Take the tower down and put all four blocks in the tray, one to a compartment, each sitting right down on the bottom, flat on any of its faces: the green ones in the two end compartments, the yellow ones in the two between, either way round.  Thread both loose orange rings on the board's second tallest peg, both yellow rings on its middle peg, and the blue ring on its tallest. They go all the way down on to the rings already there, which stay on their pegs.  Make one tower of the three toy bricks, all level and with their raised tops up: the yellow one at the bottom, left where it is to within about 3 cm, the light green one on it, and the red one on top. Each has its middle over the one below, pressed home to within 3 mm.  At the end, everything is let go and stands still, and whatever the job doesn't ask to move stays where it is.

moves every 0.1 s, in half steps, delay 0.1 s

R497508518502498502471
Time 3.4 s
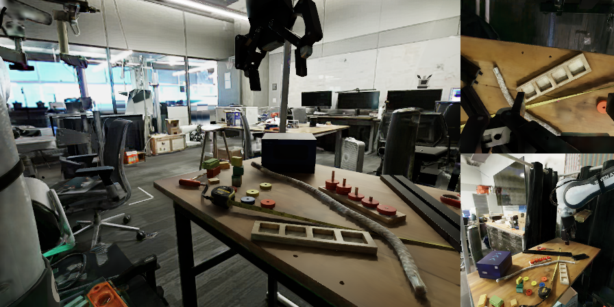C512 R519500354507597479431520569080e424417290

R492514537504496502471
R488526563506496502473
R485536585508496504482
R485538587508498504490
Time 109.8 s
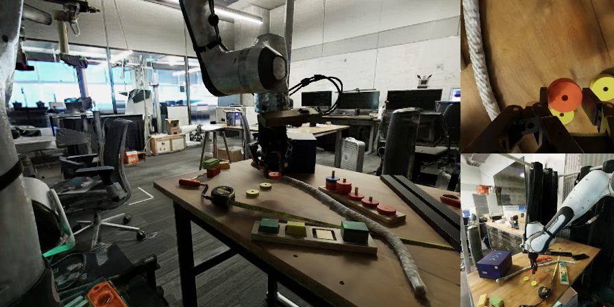C512 R532555413507600503403508478036e470426330

R585482487500490504490
R568486492498490504490
R572486490498490506490
R576486491500490506490
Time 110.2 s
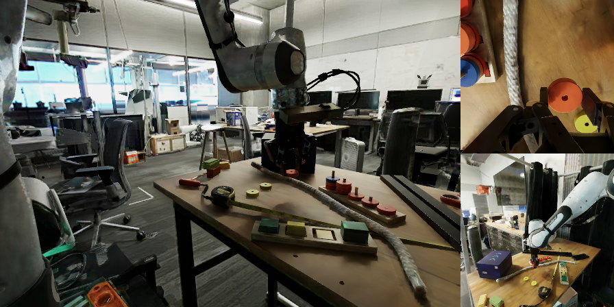C512 R543553410508600504403509476036e473427329

R587482489500490504490
R570486492500490504490
R574486492500490504490
R576488491500490506490
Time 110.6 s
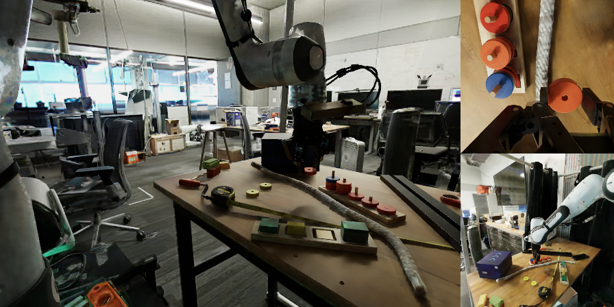C512 R555551407510599505404511474036e477429329

R584486491500490506490
R566490494500490506490
R560494496500490506490
R552498499502490506490
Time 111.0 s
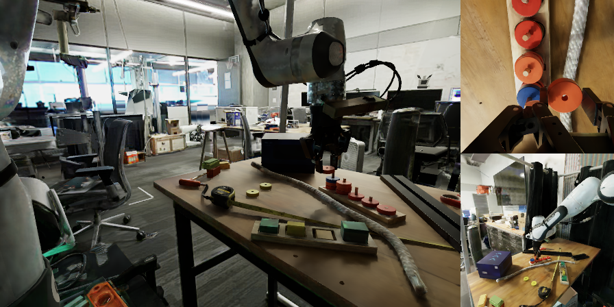C512 R565550405511599505405512472036e481432329

R548498499502490506490
R544498499502492506490
R534498500500492506490
R522504503500492506490
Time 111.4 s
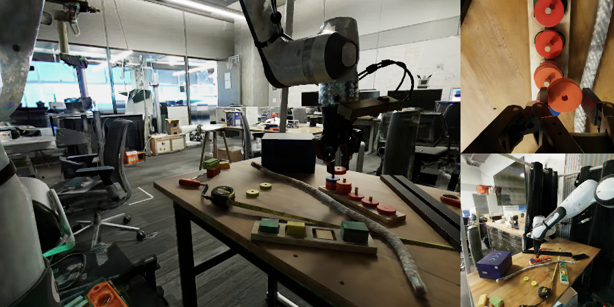C512 R571550404511599506405513470036e484434329

R512508505500492506490
R508512504500492506490
R510514503502492504490
R512512503502492504490
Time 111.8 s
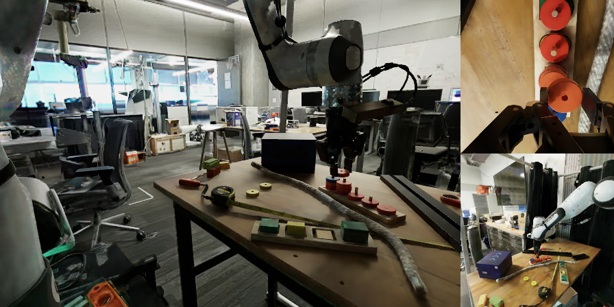C512 R572552404511599505406512469036e486435329

R512510505502494504490
R512508507502494502490
R512504507504494502490
R512500507504494502490
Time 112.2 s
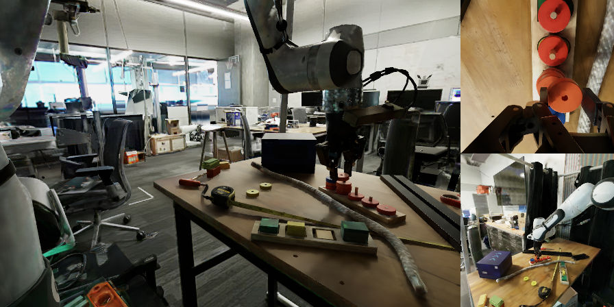C512 R572554404510599505406511469036e486436330

R512498507504494502490
R512496507502494502490
R512496507502494502490
R512496507502494502490
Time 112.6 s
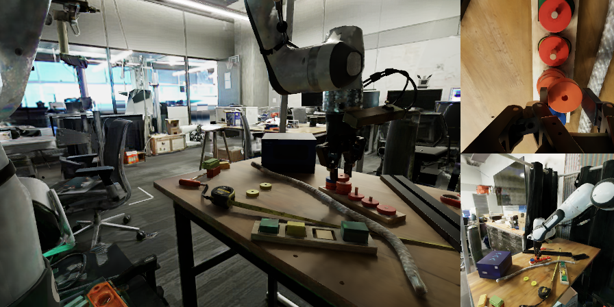C512 R572554404510599505406511468036e487436330

R510496505
R504498504
hold
R494500502
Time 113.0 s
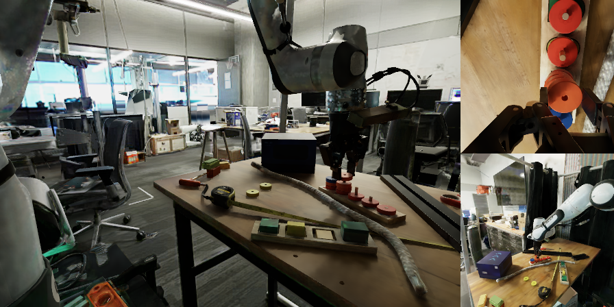C512 R575554404511599507407512466036e487437330

R492498502
R492498500
R494498498
R498498498
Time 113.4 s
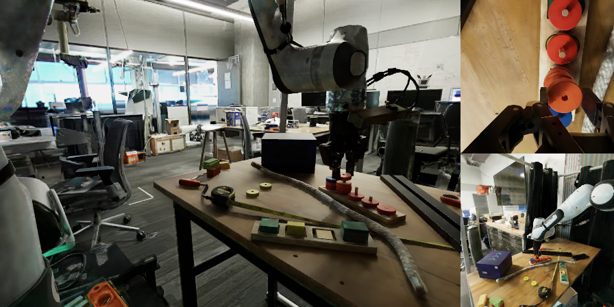C512 R574554405509599507407511466036e488437330

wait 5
R500504498
R500510498
R504510502
R508510506
R510508507
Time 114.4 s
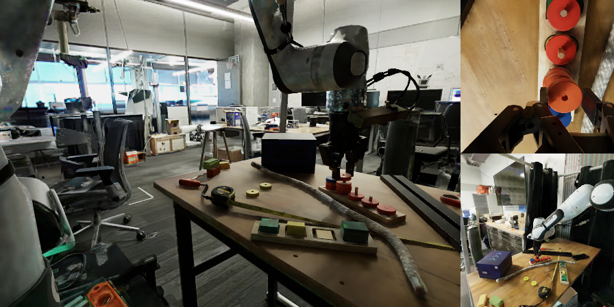C512 R574554405509599507406510466036e488437330

R515508509
R510508505
R504508504
R502508502
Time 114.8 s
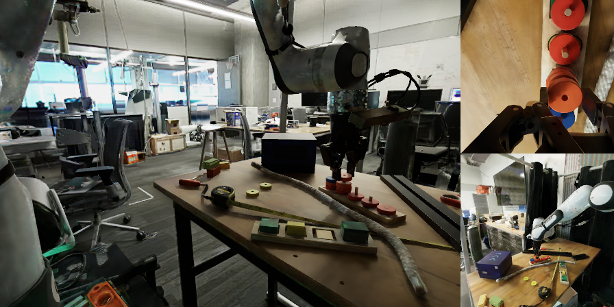C512 R575555405509599507406511466036e489438330

R502506502
R502506502
R502506502
R502506502
R502504502
R504502502
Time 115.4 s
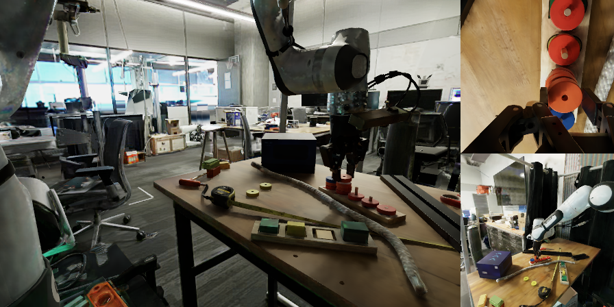C512 R574556405508599507406510466036e489438330

hold
hold
hold
hold
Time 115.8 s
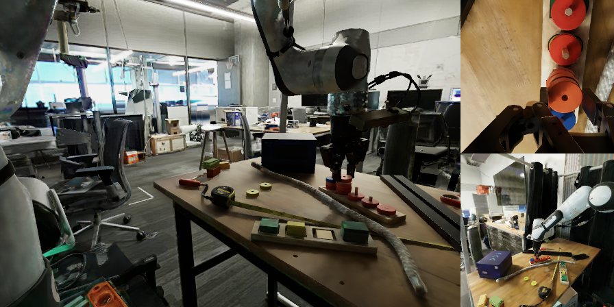C512 R575556405508599507406510466036e489438330

hold
R498504498
R496508496
R496508496500500498514
R498506496500500498512
R498504496500500498512
R498502496502500498506
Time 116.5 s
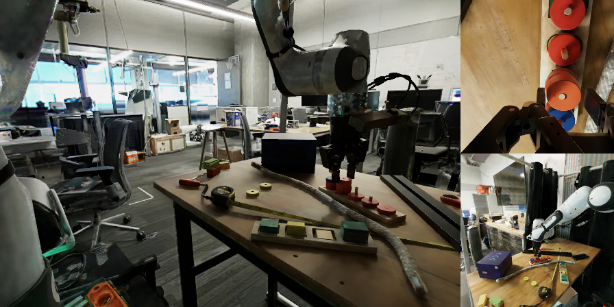C512 R574556405508599507406510466048e489439331

R500502496
R498502496
R498504496
R498502494
